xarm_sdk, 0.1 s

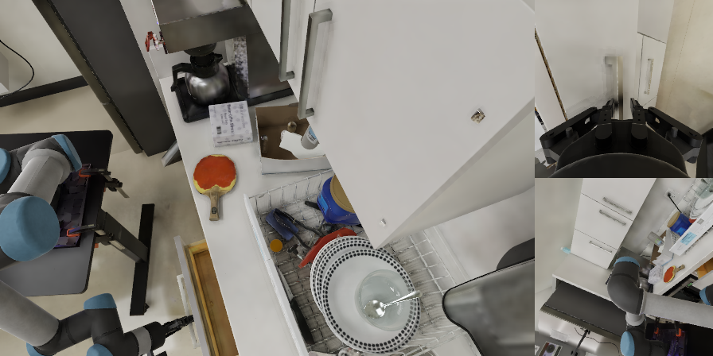R 481 -404 -120, 63 33 -70, -68 -19 -71, 31. Camera 730 -513 1076, 4 45 -89, 100 -7 0
arm.set_servo_cartesian([481.3, -403.6, -119.8, -134.6, 5.9, -68.3])
arm.set_gripper_position(306)

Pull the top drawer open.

arm.set_servo_cartesian([464.0, -408.5, -118.8, -134.8, 5.9, -68.5])
arm.set_gripper_position(304)
